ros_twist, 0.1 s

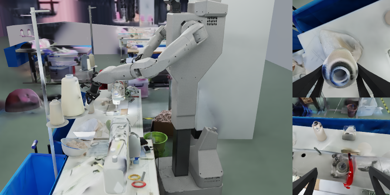R 478 -362 283, 81 3 -58, 3 -100 0, 87. L 727 83 211, 34 -19 -92, -50 -87 -1, 52. Base. Camera 587 1870 879, -14 -93 -34, -99 15 0

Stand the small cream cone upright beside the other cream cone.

right_twist: {linear: {x: -0.204, y: -0.168, z: -0.098}, angular: {x: -0.03, y: -0.18, z: -0.31}}
right_gripper: {position: 0.088}
left_twist: {linear: {x: 0.041, y: -0.270, z: -0.050}, angular: {x: -0.15, y: 0.08, z: -0.17}}
left_gripper: {position: 0.039}
cmd_vel: {linear: {x: 0.000, y: 0.000}, angular: {z: 0.00}}
